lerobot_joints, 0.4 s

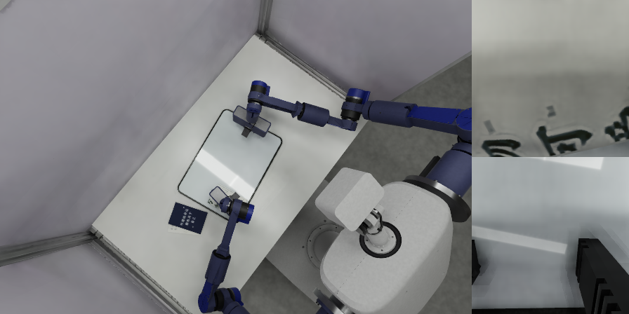R joints -4 95 61 -64 15 101 -73, 543 -115 15, 0 0 -100, 98 21 0, 38. L joints 3 83 -29 -94 -40 107 29, 398 187 18, 0 0 -100, -100 8 0, 71. Camera 380 164 1277, 10 -11 -99, -74 -67 0
{"right_j1.pos": -4.0, "right_j2.pos": 95.3, "right_j3.pos": 60.6, "right_j4.pos": -63.7, "right_j5.pos": 15.1, "right_j6.pos": 101.3, "right_j7.pos": -73.1, "right_grip.pos": 47, "left_j1.pos": 2.8, "left_j2.pos": 83.1, "left_j3.pos": -29.4, "left_j4.pos": -93.7, "left_j5.pos": -40.2, "left_j6.pos": 106.8, "left_j7.pos": 28.9, "left_grip.pos": 86}

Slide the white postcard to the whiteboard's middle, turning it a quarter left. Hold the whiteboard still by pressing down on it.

{"right_j1.pos": -4.1, "right_j2.pos": 95.2, "right_j3.pos": 60.6, "right_j4.pos": -63.9, "right_j5.pos": 15.1, "right_j6.pos": 101.3, "right_j7.pos": -73.3, "right_grip.pos": 45, "left_j1.pos": 2.6, "left_j2.pos": 83.9, "left_j3.pos": -29.8, "left_j4.pos": -93.0, "left_j5.pos": -40.0, "left_j6.pos": 107.1, "left_j7.pos": 26.6, "left_grip.pos": 84}
